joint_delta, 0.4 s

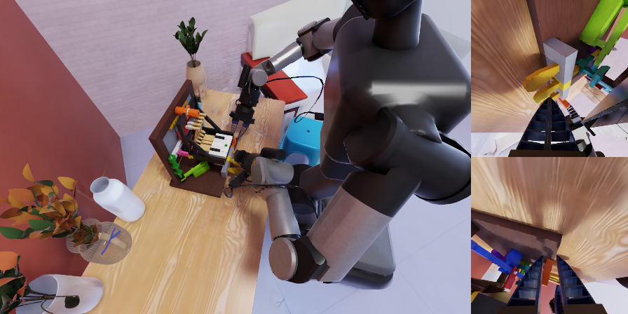R joints -29 -59 48 -92 -89 40 6, 365 -156 55, 21 54 -82, -95 -7 -29, 23. L joints -25 43 -63 -118 7 46 -65, 317 -7 79, 49 -51 -71, 78 -10 61, 0. Camera 220 458 796, 13 -55 -83, -97 -22 -1

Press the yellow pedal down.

R500500500500500500500477 L508489495534487474502500
